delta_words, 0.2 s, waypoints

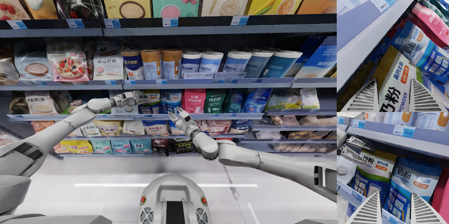R 30 433 497, -41 14 90, 86 -26 43, 60. L -188 402 648, 65 26 71, 39 69 -61, 66. Base. Camera 618, -1 66 75, 100 2 0

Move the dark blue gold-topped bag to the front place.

R right 0 tipaway 0 open 1 L left 3 away 12 ccw 2 tipright 2 open 3
